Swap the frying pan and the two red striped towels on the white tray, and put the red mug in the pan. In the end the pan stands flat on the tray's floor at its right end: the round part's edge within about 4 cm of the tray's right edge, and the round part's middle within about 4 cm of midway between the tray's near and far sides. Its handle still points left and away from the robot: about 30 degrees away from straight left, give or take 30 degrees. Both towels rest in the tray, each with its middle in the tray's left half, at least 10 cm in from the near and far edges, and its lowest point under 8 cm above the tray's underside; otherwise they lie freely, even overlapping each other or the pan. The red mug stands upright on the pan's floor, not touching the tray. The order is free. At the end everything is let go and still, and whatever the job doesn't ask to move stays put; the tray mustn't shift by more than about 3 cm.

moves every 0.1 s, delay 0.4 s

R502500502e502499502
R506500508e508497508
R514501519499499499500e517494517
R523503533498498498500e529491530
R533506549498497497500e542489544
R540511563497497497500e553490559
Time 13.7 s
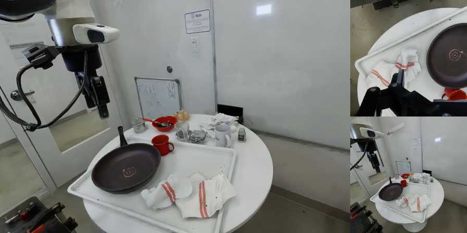C525 R444543357491599504436491576088e362446280

R544519576496497497500e562493572
R545529587495496497500e567500583
R544540598495495497500e570509592
R540551606496495497500e570520598
R535562610497494497500e567532601
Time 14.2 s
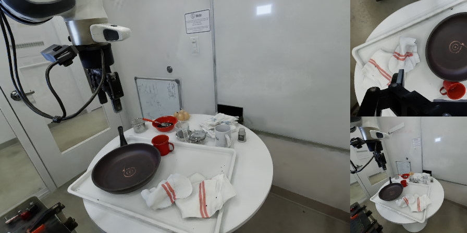C525 R451544368494600503433494574088e370445289

R529572611498494498500e562544601
R521580608498494498500e554554599
R513586604499495498500e546563594
R505589598499495498500e537569587
R498588590500495499500e530572577
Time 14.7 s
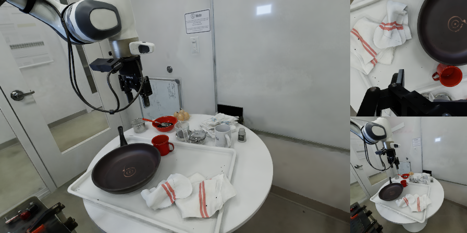C525 R461562405498600499426499567088e392450320

R493584580501496499500e522571567
R492576568501497499500e516567555
R492564556502498499500e511560544
R494549545e507549533
R499532533e505535522
